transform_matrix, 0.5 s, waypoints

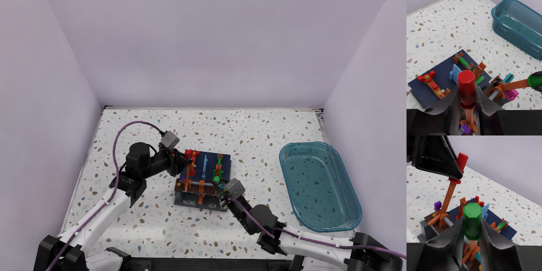R 248 -19 236, 79 61 10, 59 -79 19, 18. L 329 79 236, 57 -79 -24, -76 -61 22, 18. Camera -94 14 996, 56 1 -83, 1 -100 -1
right matrix: -0.198 0.587 0.785 0.248 0.088 -0.787 0.611 -0.019 0.976 0.190 0.104 0.236; gripper: 0.018
left matrix: 0.316 -0.761 0.566 0.329 -0.060 -0.612 -0.789 0.079 0.947 0.216 -0.239 0.236; gripper: 0.018

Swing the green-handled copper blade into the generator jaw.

right matrix: -0.197 0.587 0.785 0.248 0.089 -0.787 0.610 -0.019 0.976 0.190 0.102 0.236; gripper: 0.000
left matrix: 0.706 -0.586 0.398 0.366 -0.098 -0.637 -0.764 0.076 0.701 0.501 -0.507 0.209; gripper: 0.000
